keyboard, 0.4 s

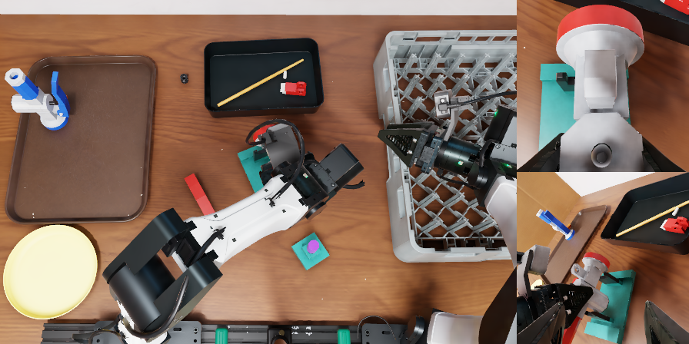R 231 704 324, -84 25 48, 50 69 52, 48. L 40 800 303, -19 76 62, 92 -7 37, 37. Camera 898, 0 94 34, 100 0 0

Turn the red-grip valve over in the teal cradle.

L> a1 f1 x37
